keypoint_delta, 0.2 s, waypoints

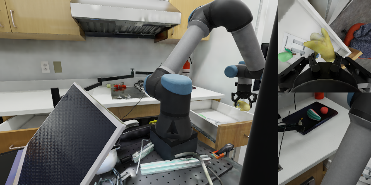R 710 307 861, 8 100 -5, 86 -10 -50, 63. Camera 503, 0 24 97, 100 0 0

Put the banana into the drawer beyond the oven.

R455439506528495480463505528
